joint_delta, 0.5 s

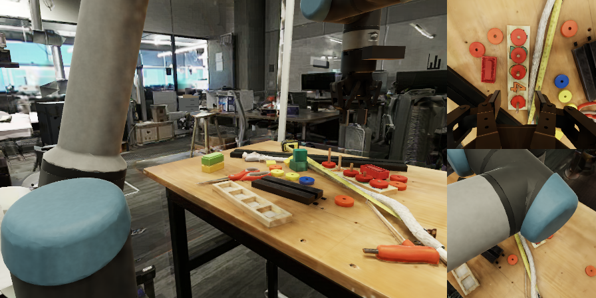R joints -193 -74 84 -101 -90 97, 620 -9 158, 1 0 -100, -94 35 0, 45. Camera -40 -308 244, 62 75 -23, 77 -64 -3

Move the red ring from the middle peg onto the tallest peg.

R454523616359599458501
